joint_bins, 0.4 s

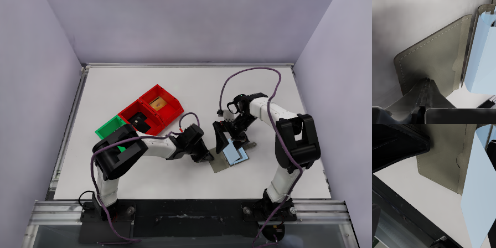R joints 14 105 70 -62 -32 -8, 232 -153 71, -23 49 -84, 30 -78 -54, 86. L joints -54 112 55 8 10 -80, 222 -98 13, 25 -62 -74, 28 -68 67, 0. Camera -166 12 948, 51 0 -86, 0 -100 0

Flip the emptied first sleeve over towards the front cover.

128 128 128 128 129 128 255 128 128 128 128 128 128 2
